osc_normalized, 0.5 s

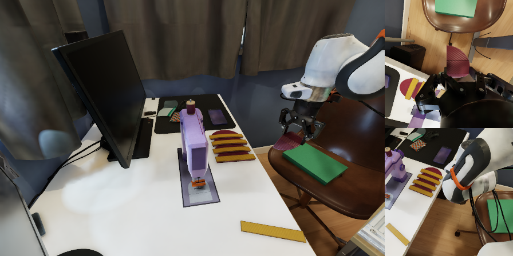R 367 113 65, 1 3 -100, -99 -11 -2, 70. Camera 98 691 460, 74 -39 -55, -48 -88 -2

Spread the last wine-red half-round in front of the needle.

[-0.029, 0.442, 0.084, -0.008, 0.008, 0.466, -0.33]
